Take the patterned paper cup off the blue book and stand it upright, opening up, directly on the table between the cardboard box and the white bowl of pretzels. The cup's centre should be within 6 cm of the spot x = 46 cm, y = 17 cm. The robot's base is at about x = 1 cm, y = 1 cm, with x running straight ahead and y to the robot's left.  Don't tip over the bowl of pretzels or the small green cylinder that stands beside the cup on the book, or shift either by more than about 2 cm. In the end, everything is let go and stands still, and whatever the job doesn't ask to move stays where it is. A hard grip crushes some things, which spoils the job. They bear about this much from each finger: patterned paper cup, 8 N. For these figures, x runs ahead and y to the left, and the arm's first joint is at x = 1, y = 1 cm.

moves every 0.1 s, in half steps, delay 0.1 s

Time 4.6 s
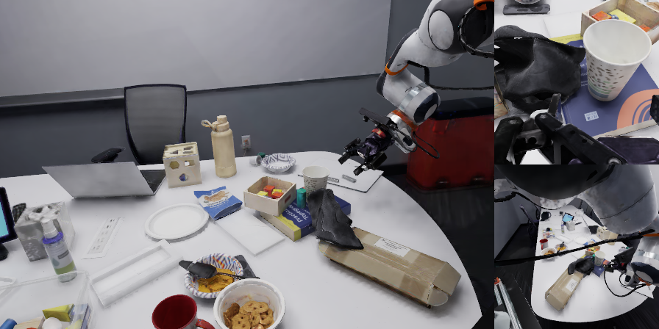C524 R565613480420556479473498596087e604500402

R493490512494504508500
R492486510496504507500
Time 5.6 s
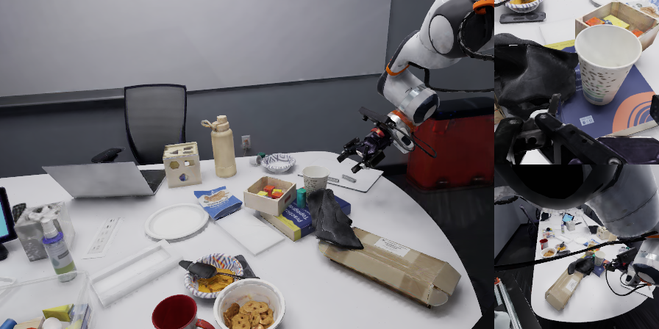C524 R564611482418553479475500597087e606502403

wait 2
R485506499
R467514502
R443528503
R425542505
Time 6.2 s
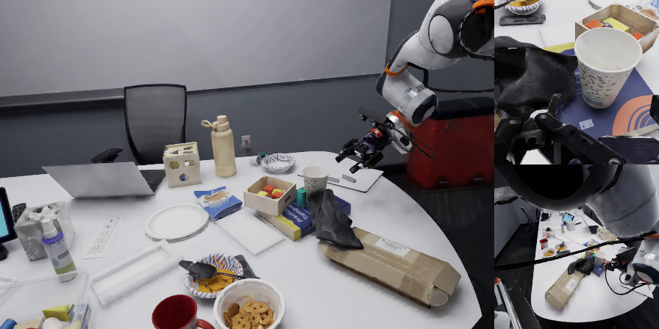C524 R562611482417552478475500597087e605502403

R442540506
R439548502501502494500
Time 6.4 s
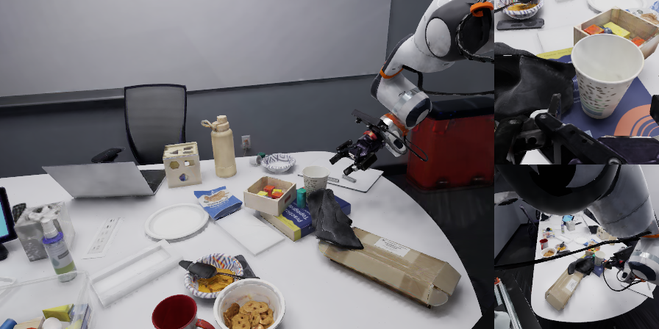C524 R556613482417551478474500597087e604504403

R438550498503502493500
R442548497503502493500
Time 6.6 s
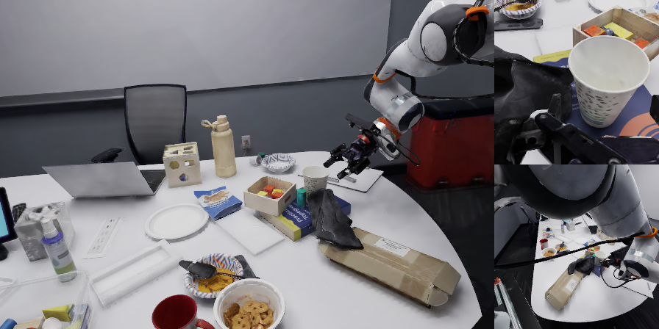C524 R551616481417551477474501597087e602506404

R446546496503502493500
R461540499503502495500
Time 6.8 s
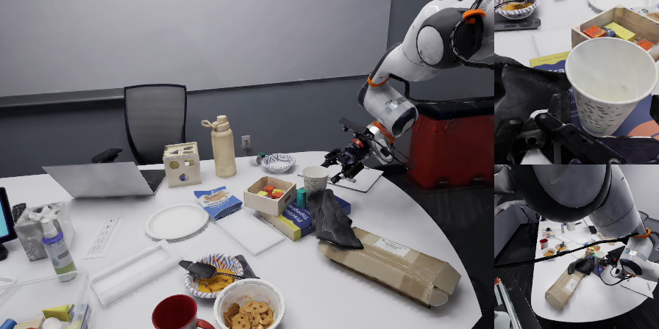C524 R547619480417551477474501597087e600507404

R472532503503502495500
R485524506503502495500
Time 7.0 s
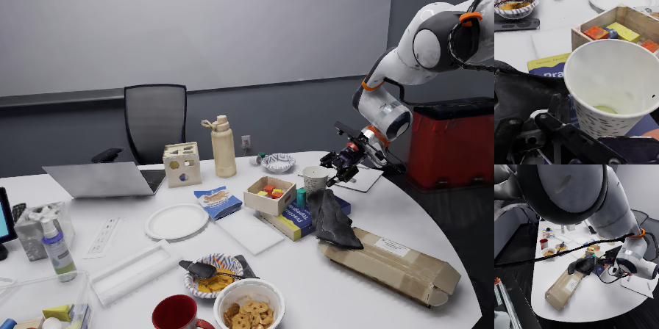C524 R543622479417551477474501596087e598509404

R491520506503502495500
R494516508505504495493
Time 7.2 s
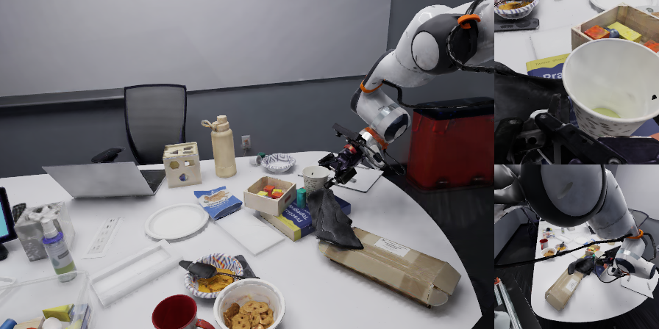C524 R542622479417551477474501596087e598510404

R496514507504504493493
R497512507504502493495
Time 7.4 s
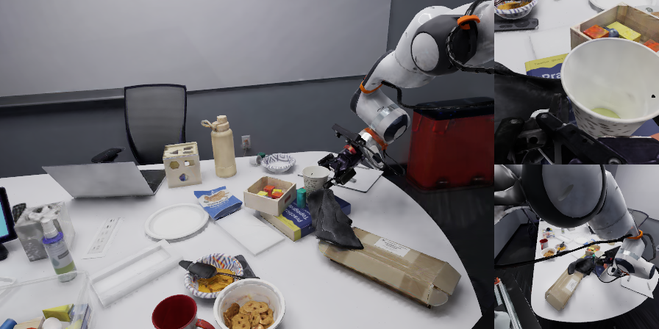C524 R542622479417551477474501597083e598510404

R499512504503502493500
R499510504503502495500
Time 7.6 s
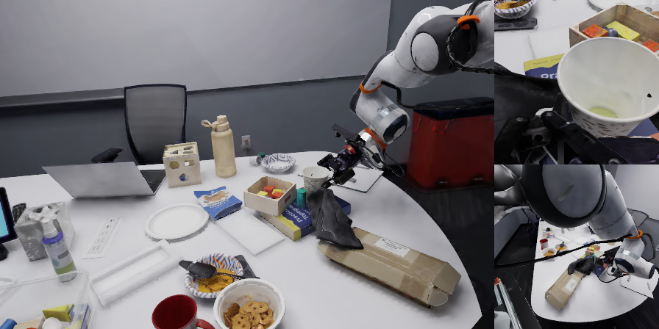C524 R541623479417551477474501597081e598510404

R499512504503502495500
R499510502
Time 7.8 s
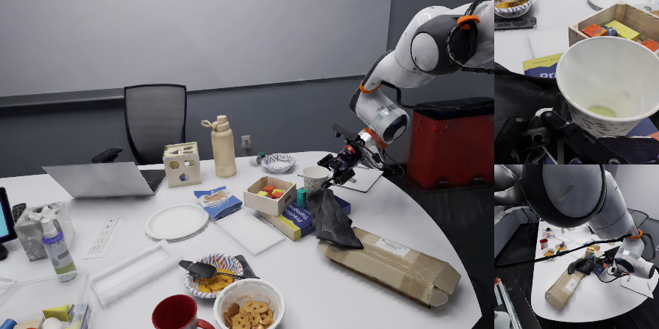C524 R542623480417551478475501597081e598510404

R498508500
R500504498
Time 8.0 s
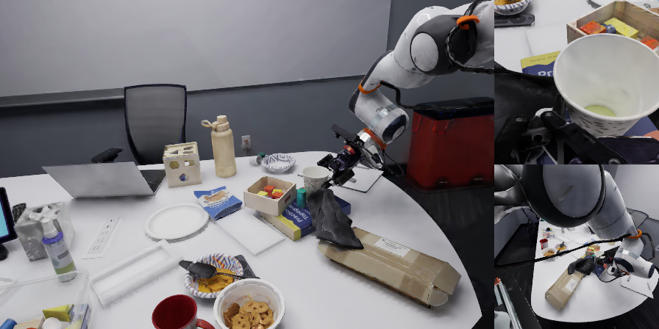C524 R541624480418552478475500597081e597510404

hold
R503488497
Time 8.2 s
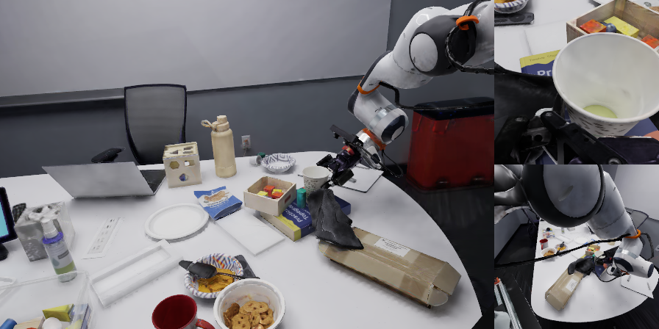C524 R541624480418553479475500597081e597510404

R504476499
R503456497
R503436497
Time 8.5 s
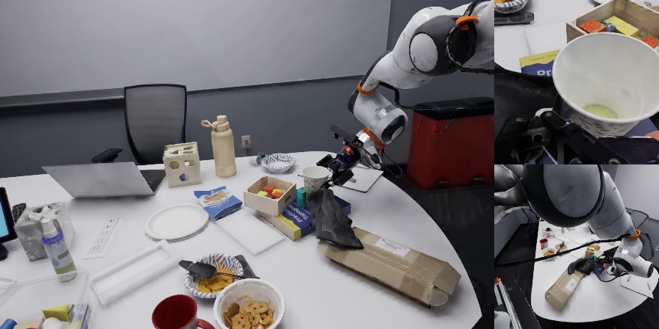C524 R541624480418553479475500597081e597510404

R505404495
R506380490
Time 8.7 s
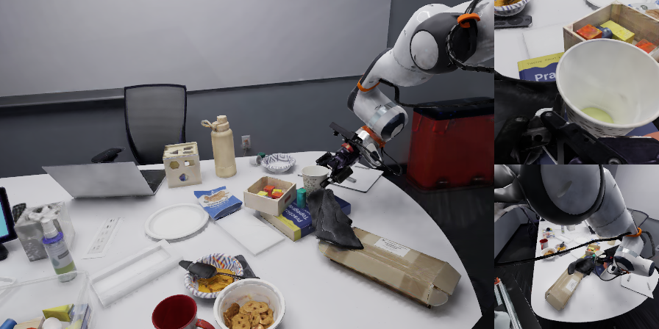C524 R540621482418553480476500597081e597508403

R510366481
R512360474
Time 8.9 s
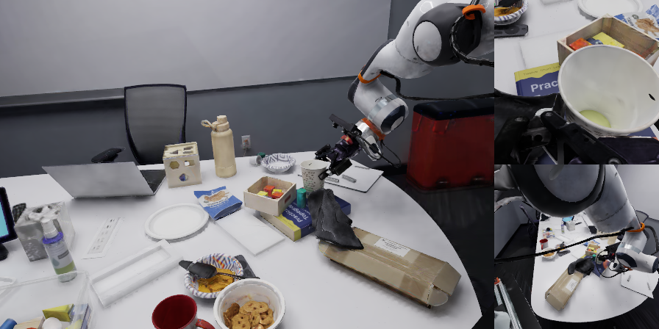C524 R540613484417552481477499597081e598504402

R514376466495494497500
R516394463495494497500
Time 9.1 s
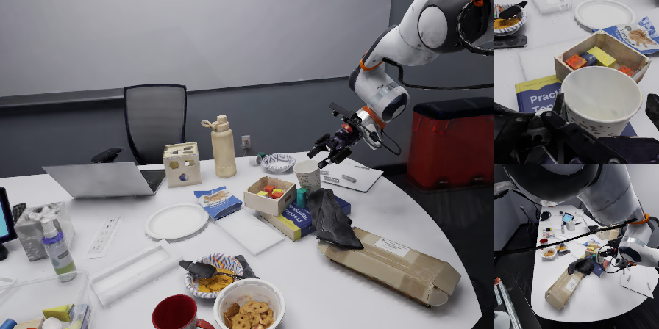C524 R539604485417553482478498597081e598499399

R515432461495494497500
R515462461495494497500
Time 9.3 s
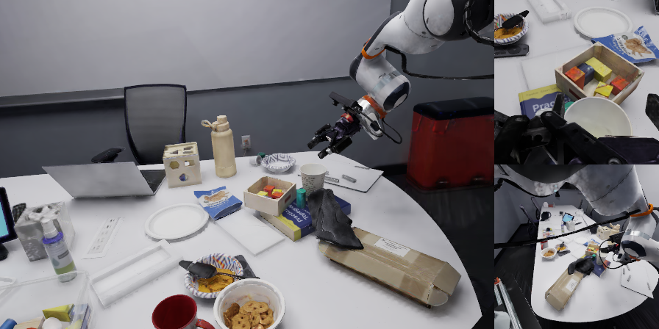C524 R540596485417553482478498597081e599494397

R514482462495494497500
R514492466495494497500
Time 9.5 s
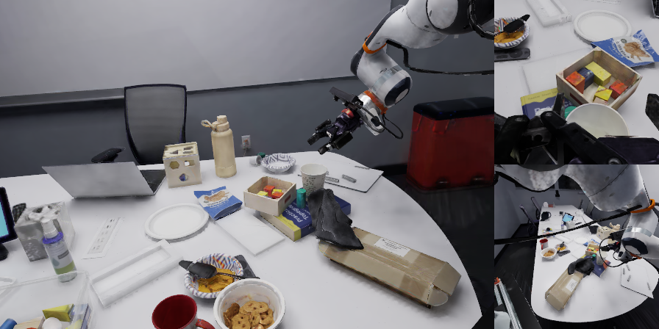C524 R540594484417553482478498598081e599492396

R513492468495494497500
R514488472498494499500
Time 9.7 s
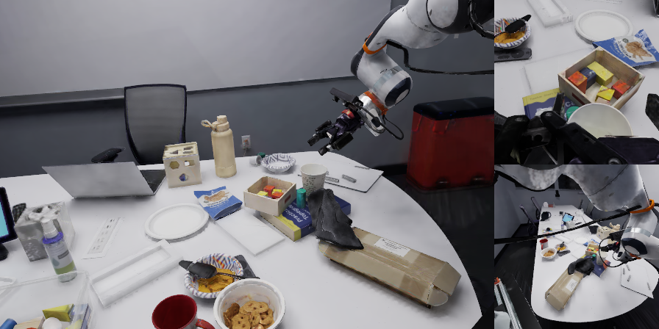C524 R540595483417553482478499597081e599492396

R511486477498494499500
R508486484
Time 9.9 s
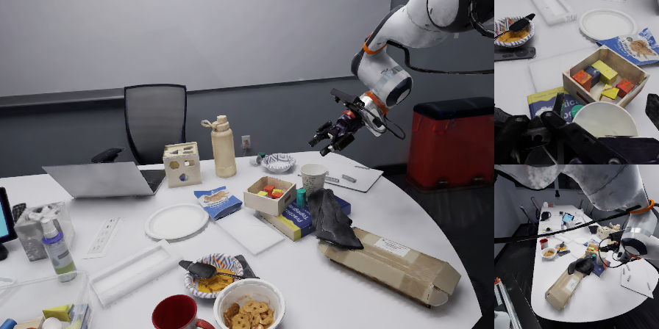C524 R541594482418553480476500597081e599491396

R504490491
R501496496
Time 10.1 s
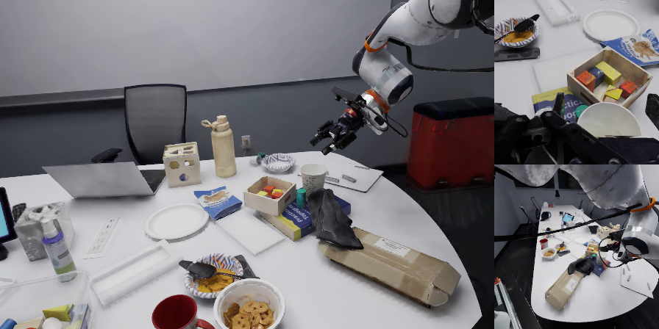C524 R541593480418553479475500597081e599490395

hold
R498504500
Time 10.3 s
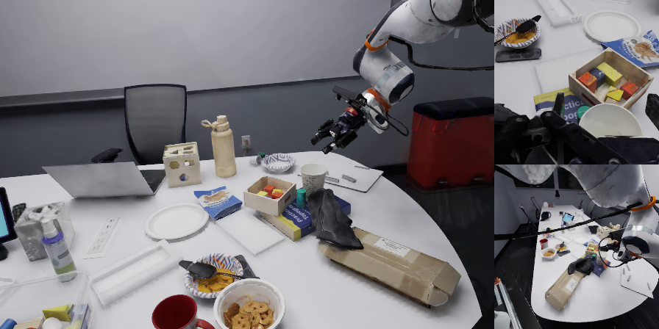C524 R542592480418553479475500597081e599489394

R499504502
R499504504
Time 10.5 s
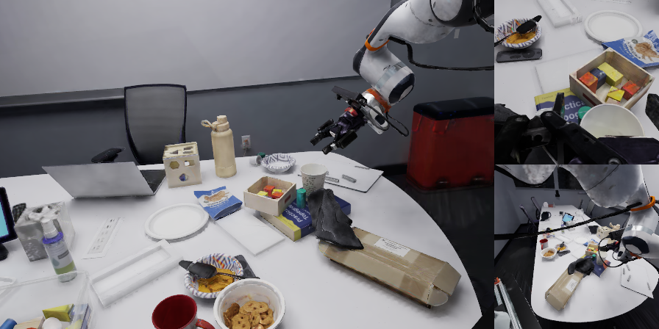C524 R541593479418553479475500597081e599489394

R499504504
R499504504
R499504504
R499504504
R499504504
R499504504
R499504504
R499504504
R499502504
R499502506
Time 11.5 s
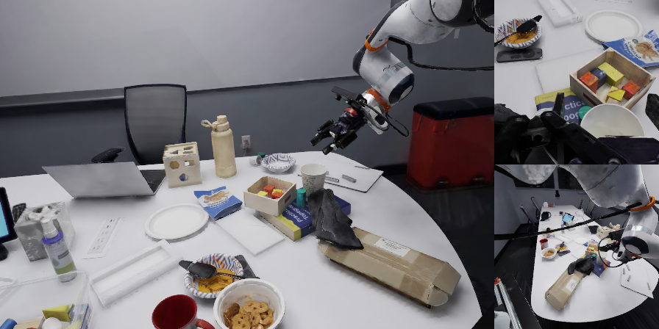C524 R541593479418553479475501597081e599489394

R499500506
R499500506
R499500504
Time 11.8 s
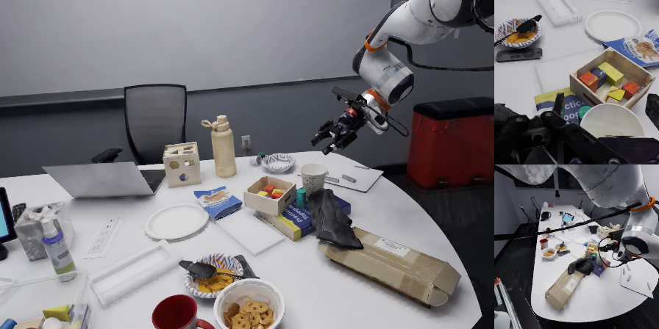C524 R541593480418553479475500597081e599490395

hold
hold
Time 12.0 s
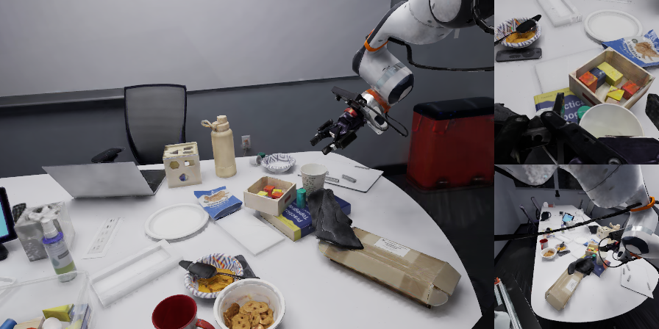C524 R541593480418553479475500597081e599490395

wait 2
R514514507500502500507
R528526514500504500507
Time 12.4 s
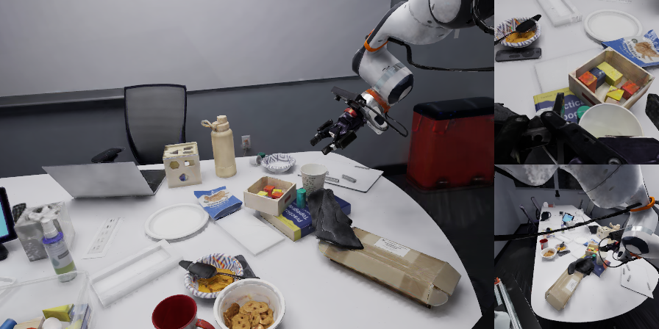C524 R541593480418554479475500597083e599490395

R544546522500506500505
R556560530500506502500
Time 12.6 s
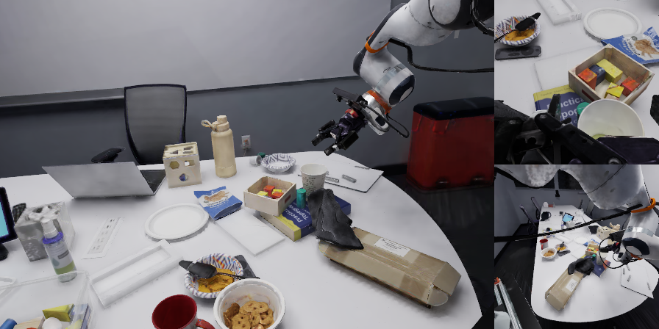C524 R543595481418554479476501597088e599491396

R559564533
R543550527
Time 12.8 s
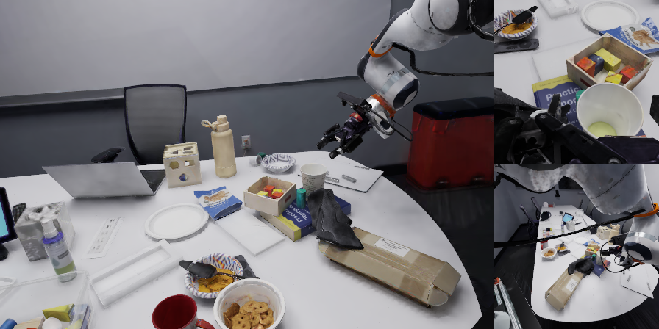C524 R548599483418554480478502597088e601493398

R532542523503502503500
R523530519
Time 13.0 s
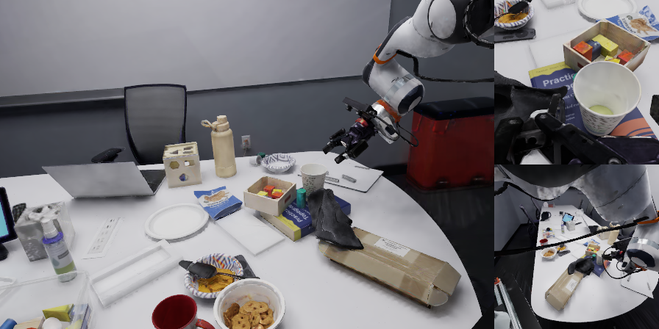C524 R552604484418555481479502598088e602497400

R519524518503500505500
R516518517503500505500
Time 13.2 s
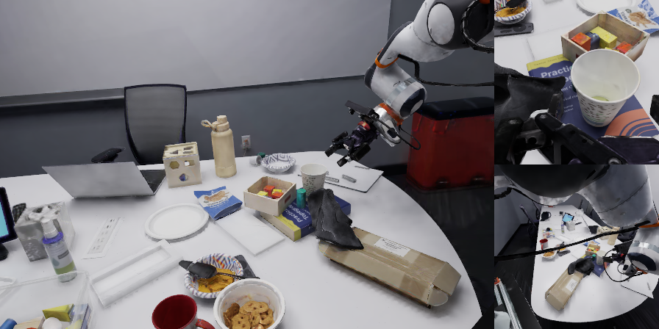C524 R555607486419555482480502598088e603499401

R513516513504500507500
R511512512504500507500
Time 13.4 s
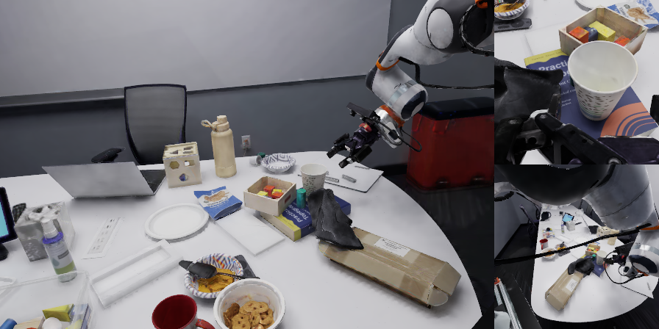C524 R556609487419555482480502598088e604501402

R509508510504500507500
R506506509502500508500
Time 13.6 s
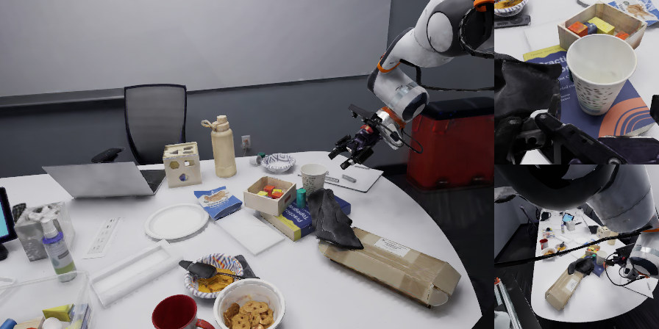C524 R558611487419556482480502598088e604502403

R506506509502500508500
R506506509502500508500
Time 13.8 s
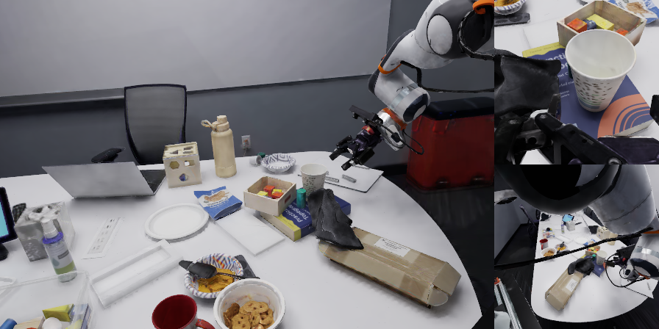C524 R559612488419555483480502598088e605503403

R504502507504500507500
R499498504504500507500
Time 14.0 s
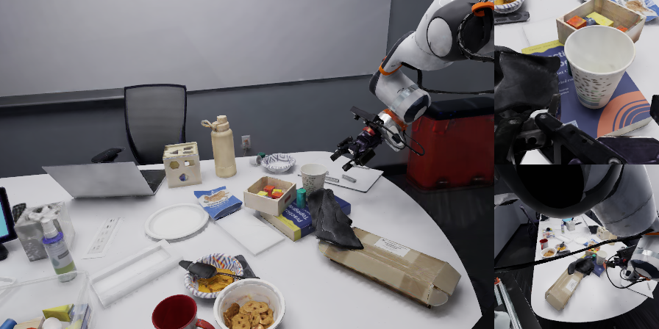C524 R560613488419555483481502598087e605504404

R495494503504498507500
R492492502504498507500
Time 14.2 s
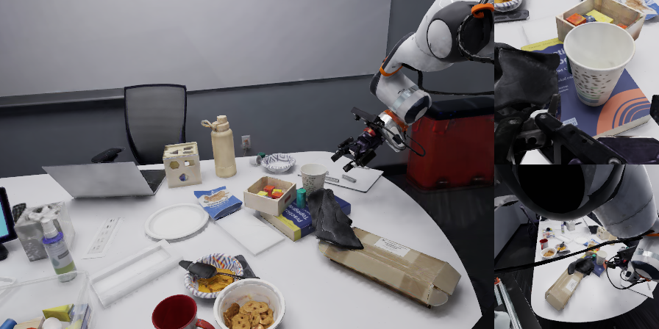C524 R560613489419555483481502598087e605505404

R492492502504500507500
R494492501501500506500
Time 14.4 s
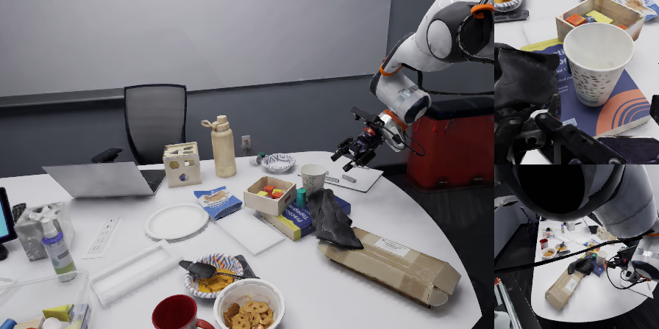C524 R560613489418555483480502598087e605505404

R496494501
R498496500
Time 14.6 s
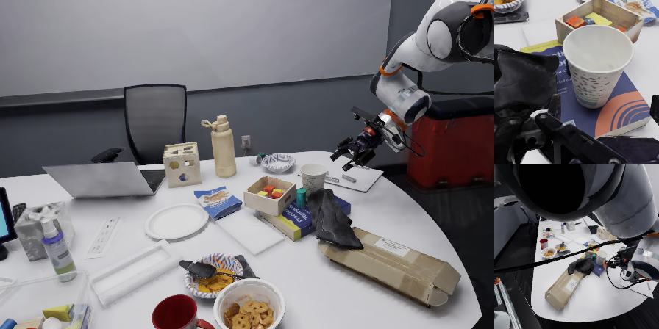C524 R559613489418554483480501598087e606505404

hold
hold
